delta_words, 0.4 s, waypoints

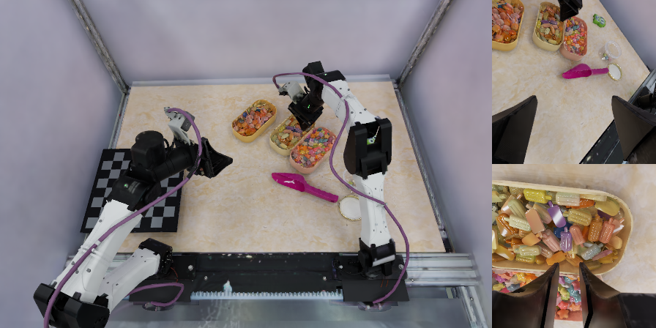R 179 882 655, -29 93 21, 62 2 79, 23. L -102 679 412, 73 29 62, 67 -47 -57, 86. Camera 953, -3 87 49, 100 4 0

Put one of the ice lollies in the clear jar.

R left 13 up 8 away 7 tipaway 2 ccw 2 tipleft 1 close 1 L right 0 tipaway 0
